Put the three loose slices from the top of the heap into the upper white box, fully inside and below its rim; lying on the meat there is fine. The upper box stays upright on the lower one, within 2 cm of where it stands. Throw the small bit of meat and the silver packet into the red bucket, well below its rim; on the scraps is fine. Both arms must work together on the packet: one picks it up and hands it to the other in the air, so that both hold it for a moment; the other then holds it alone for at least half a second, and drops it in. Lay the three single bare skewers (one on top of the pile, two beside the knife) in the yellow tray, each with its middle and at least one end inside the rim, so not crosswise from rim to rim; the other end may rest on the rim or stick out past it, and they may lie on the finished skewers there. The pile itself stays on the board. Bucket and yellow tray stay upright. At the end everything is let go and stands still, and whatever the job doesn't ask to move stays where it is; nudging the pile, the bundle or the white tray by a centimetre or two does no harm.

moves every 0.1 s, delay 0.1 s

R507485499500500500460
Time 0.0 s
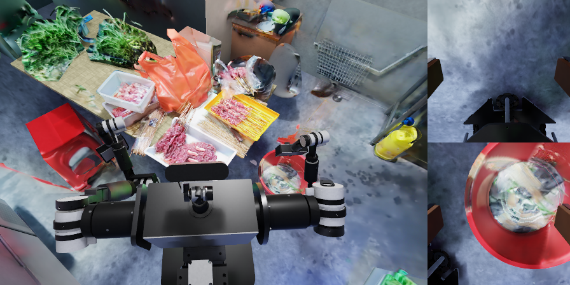C560 R601795394497597526600502506063e629789335 L368794385498600494572506569074e401781344

R513470497500500500460
R514465499501500500472
R515465499501500500485
R515465498501500500494
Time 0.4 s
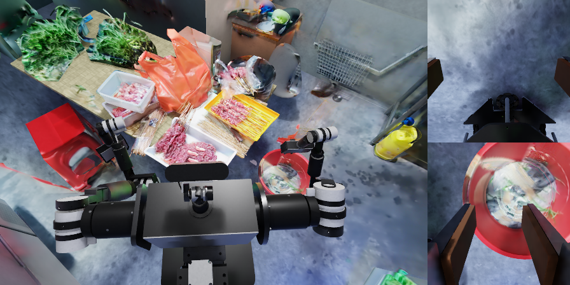C560 R606783393497597525600502506026e632784342 L368794385498600494572506569074e401781344

R515465498e519474525
R509479500e516483514
R503495502
hold
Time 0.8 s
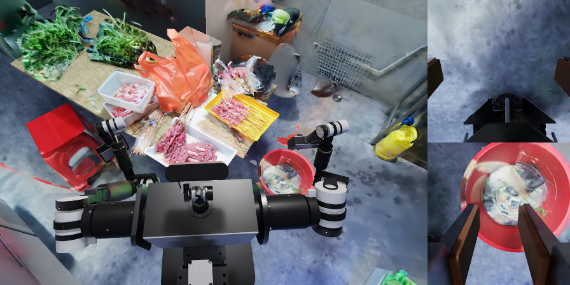C560 R610774393497596526600502506025e637778349 L368794385498600494572506569074e401781344

hold
R503501499e503500498
R511504495e512501489
R523508490499501500500e525502477
R534511485e536500464
